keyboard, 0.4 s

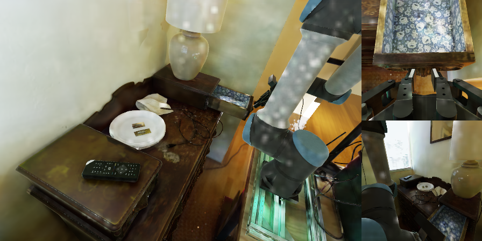R 511 534 840, -45 87 21, 42 0 91, 26. Camera 609, 8 64 76, 99 -12 0

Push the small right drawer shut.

> a22 r1 w10
